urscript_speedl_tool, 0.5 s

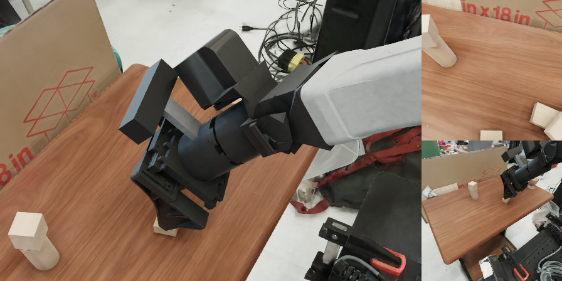R -43 528 396, -68 72 16, 22 -1 98, 57. Camera 572, 0 72 69, 100 0 0

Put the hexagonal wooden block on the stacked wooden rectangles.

speedl(in_tool([-0.016, -0.002, 0.011, 0.01, -0.04, 0.02]), a=5)
rq_move(58)
